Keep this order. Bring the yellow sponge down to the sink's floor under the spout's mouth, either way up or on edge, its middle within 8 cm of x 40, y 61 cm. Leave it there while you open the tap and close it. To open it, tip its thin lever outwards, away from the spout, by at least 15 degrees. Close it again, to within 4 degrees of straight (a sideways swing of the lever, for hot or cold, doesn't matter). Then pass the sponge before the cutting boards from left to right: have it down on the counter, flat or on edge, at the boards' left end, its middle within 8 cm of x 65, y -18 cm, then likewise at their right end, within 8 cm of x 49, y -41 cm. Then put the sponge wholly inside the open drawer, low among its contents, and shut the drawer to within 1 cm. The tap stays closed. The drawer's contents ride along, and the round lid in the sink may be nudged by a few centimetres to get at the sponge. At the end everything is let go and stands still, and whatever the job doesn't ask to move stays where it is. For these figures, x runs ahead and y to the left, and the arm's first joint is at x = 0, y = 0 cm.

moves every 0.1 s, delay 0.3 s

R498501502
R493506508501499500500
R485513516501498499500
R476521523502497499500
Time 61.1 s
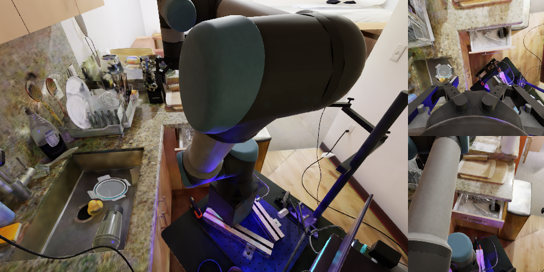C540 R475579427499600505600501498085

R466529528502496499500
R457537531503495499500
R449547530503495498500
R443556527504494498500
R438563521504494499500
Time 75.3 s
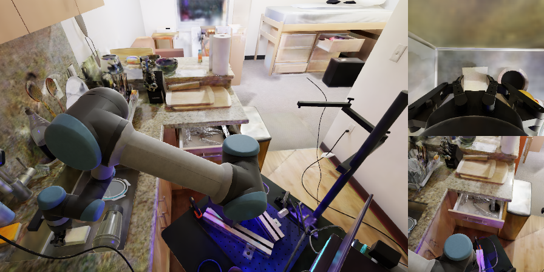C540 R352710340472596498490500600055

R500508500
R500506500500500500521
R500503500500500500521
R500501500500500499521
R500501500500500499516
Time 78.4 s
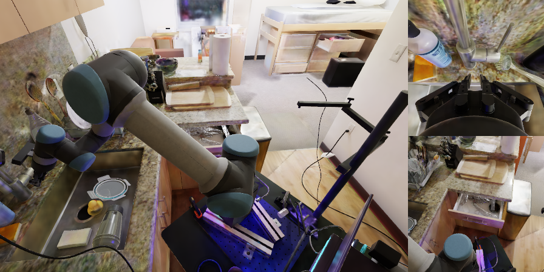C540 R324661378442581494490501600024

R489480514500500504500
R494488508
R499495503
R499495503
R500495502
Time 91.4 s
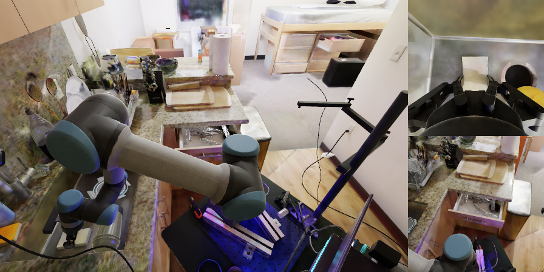C540 R358716340466594495487500599055

R500489500
R500478500
R502457502500501501490
R503445504500502501490
R514440513500507500490
R523445520500512500490
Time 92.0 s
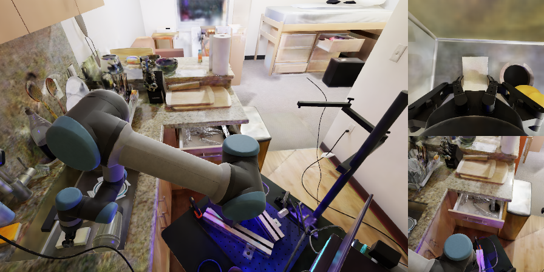C540 R359711340467594495487501599055

R534452528500517500490
R537457530501518501490
R539459533501519500490
R539459532500519501490
R538459533500519501490
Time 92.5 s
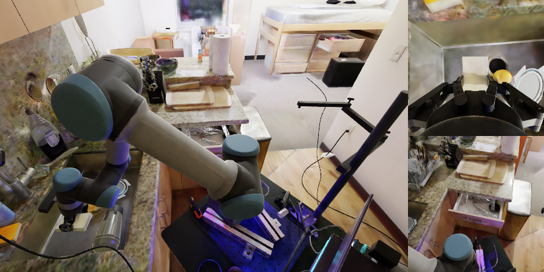C540 R368688347466594500502500600055

R539459532500519501490
R539459533500519500490
R540459532500520500490
R539460532500519500490
R539460532500519501490
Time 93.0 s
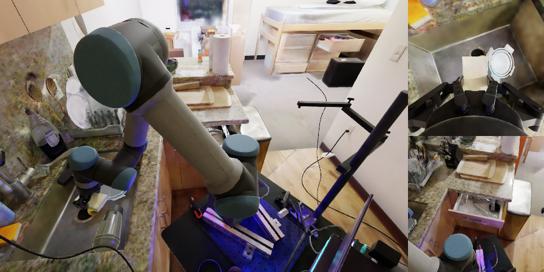C540 R386671361468594511531500595055

R540460532500519501490
R540460532500519501490
R540460532500519500490
R540460532500519500490
R533468526500516500490
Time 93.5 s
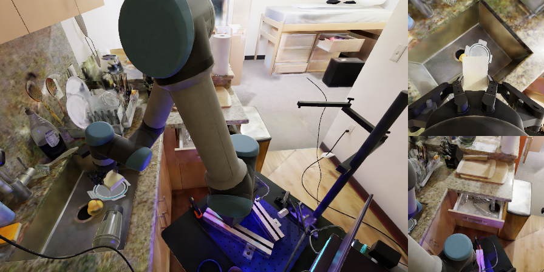C540 R404653376472594519558500582055

R525476520500512500490
R512488510500506500490
R505495504
hold
hold
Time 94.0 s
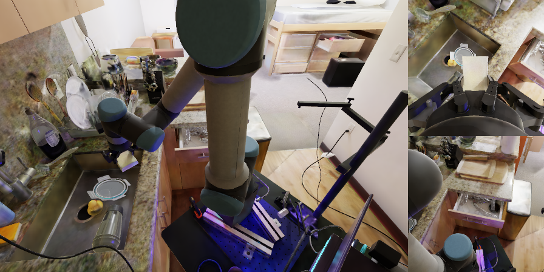C540 R419639387478594525575500566055

hold
R498501507
R492503530500504500490
R485507565500509500490
R483513601500515500490
R489520632500518500490
R504527655500520500490
R508520606500513500490
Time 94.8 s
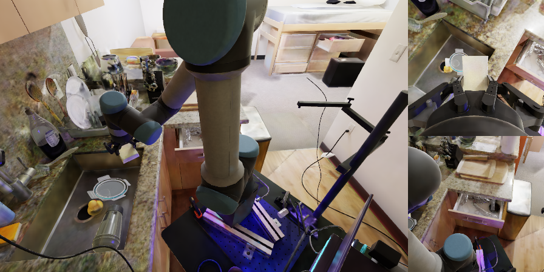C540 R417639402480594527580500559055

R524524611500514500490
R542531624500516500490
R540528611500514500490
R551530601500513500490
R563533599500513501490
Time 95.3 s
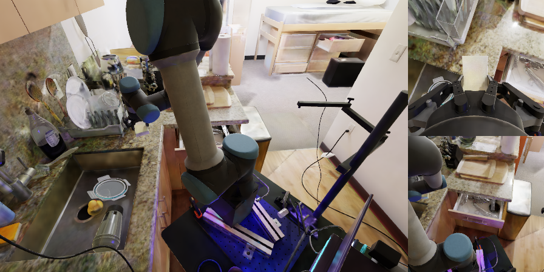C540 R421649456487594532593500537055

R557529588500512501490
R555526568500510500490
R550522554500508500490
R552523555500508500490
R525511524500503500490
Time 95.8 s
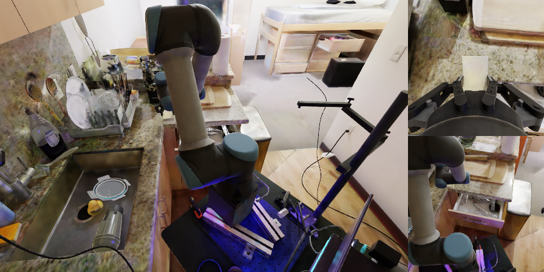C540 R445663501494594533599500517055

R506504506
hold
hold
hold
hold
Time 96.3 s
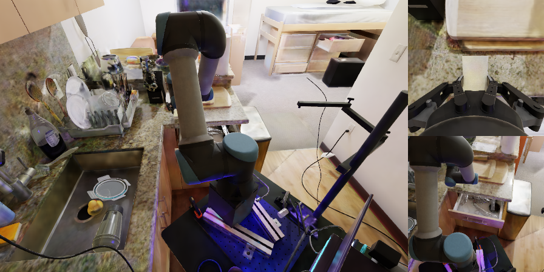C540 R459669516497594534600500510055

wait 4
R500506501
R500512501
R500516500
R500514500
R500511500
R500510500
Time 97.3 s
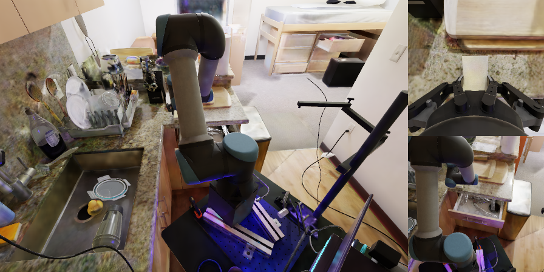C540 R459672516497594534599500510055

R500507500
R500505500
R506501501
R512500501
R517500502
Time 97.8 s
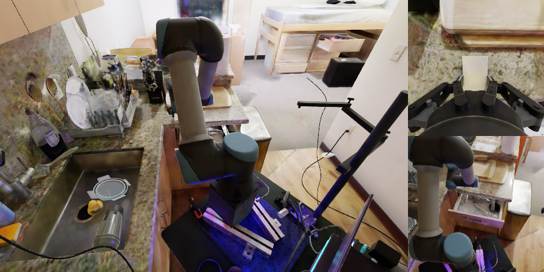C540 R459677516497594534599500510055

R517500501
R518499502
R518498501
R518498501
R518498501
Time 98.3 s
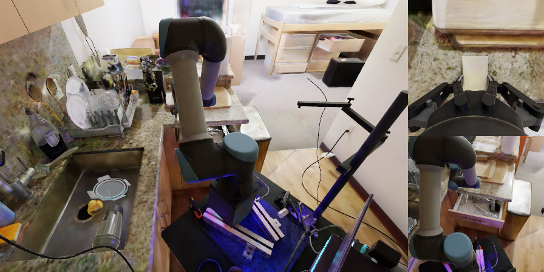C540 R464677517497594534599500510055

R518498501
R518498501
R518498501
R518498501
R518498501
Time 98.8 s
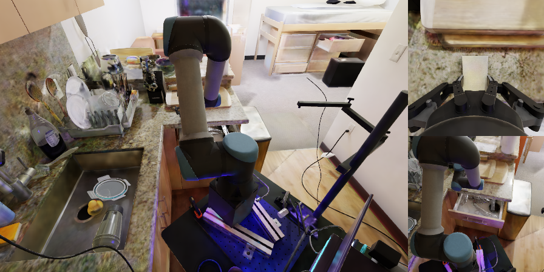C540 R472677517497594534599500510055

R517498501
R517497502
R518497501
R518498501
R518498501
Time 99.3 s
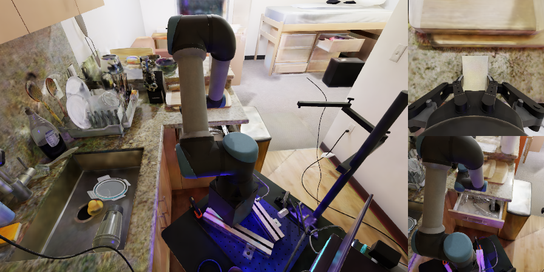C540 R479677518497594534599500510055

R518498502
R518498501
R518498501
R518498501
R518497501
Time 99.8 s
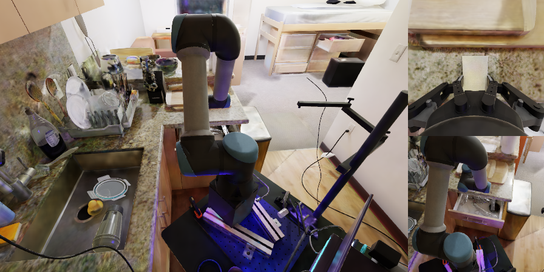C540 R486677519497594534599500510055

R518497501
R518497501
R518498501
R517498501
R517498501
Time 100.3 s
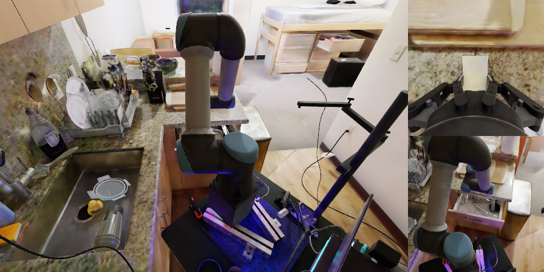C540 R494677520497594534599500510055

R517497501
R518497501
R518497501
R518498501
R518498501
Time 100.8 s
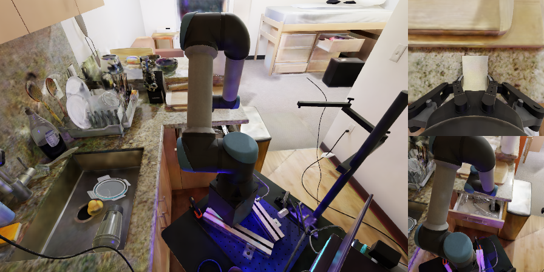C540 R501677520497594534599500510055

R518498501
R517498501
R517498501
R517498501
R518498501
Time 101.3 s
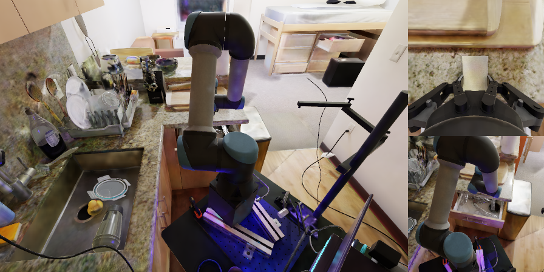C540 R509677521497594534599500510055

R518498500
R518498500
R518498500
R517498501
R514498501
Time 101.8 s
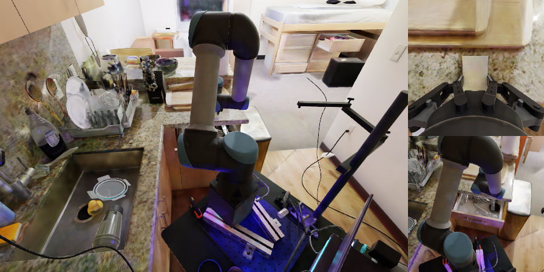C540 R516677522497594534599500510055

R511497501
R506489497
R502480494
R498468479
R497462468
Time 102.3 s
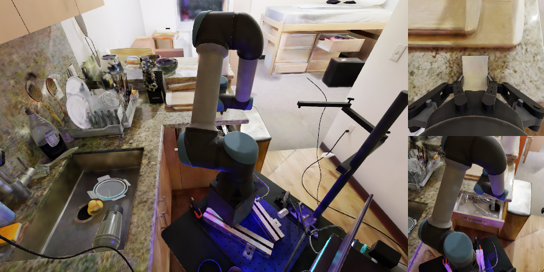C540 R522677522497594534599500510055

R497460455
R498462453
R498465450
R498465451
R497466451
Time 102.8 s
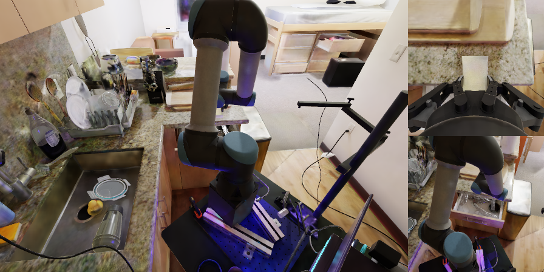C540 R521664510497594533599500510055

R497465451
R497466451
R498466451
R498473461
R499480470
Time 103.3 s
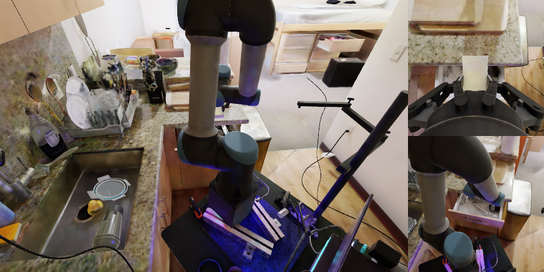C540 R520649488497594533599500510055

R499490485
R500495493
hold
hold
R498502500
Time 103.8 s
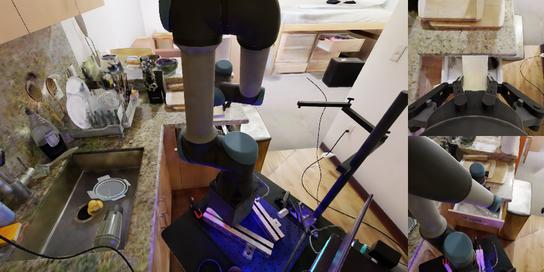C540 R519640475497594534599500510055

R495508505
R490519510
R485530516
R479540518
R474549519
R469557515
R465563511
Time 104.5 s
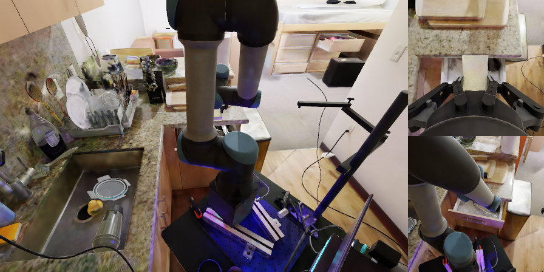C540 R515647479497594534600500510055

R463566504
R463567498
R465564492
R468559488
R473550486
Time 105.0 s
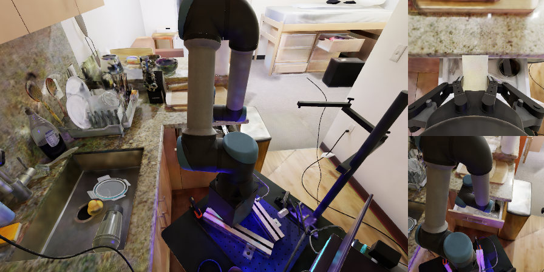C540 R501674484497594534600500510055

R480539486
R488524491
R494511495
R498502499
hold
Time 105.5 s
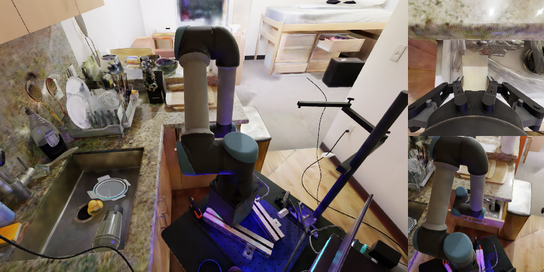C540 R489697479497594534599500510055

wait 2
R500506500
R500512501
R500517501
R499514501
R500511500
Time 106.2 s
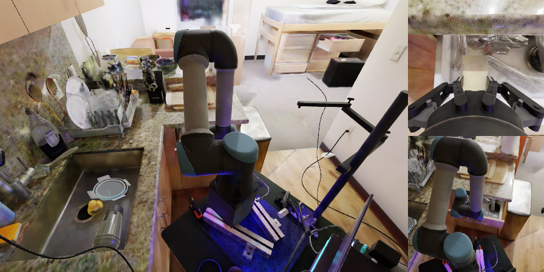C540 R488699479497594534600500510055

R500510500
R500507500500500500521
R500504500500500500521
R500500500500500500521
R500500500500500500516
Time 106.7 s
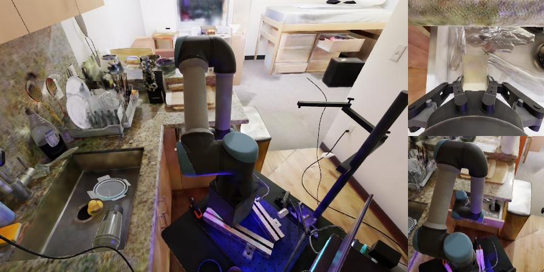C540 R488705479497594534599500510055

hold
hold
hold
hold
hold
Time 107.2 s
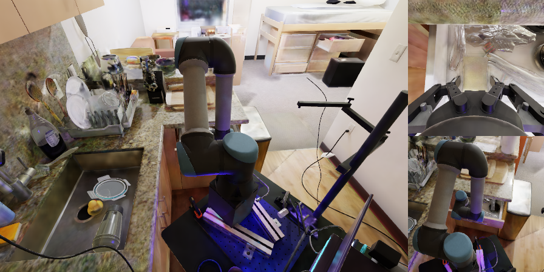C540 R488705479497594534599500510076

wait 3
R500488499
R499477498
R494459486
R490451475
R485448460500500500460
R483454454499500500460
R480458449497500500460
R480459449495500500469
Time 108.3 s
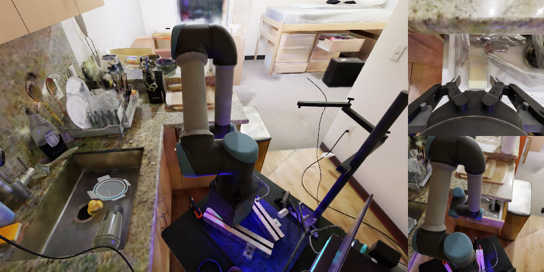C540 R486691473497594534600500510075

R481458449495500500485
R481458449495500499495
R485466458496500499500
R488474468497500499500
R494487483
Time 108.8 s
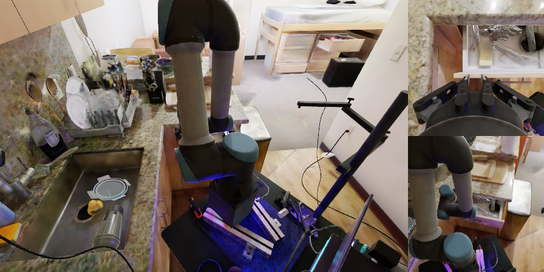C540 R477673450497596528600500510030

R497493492
hold
hold
hold
hold
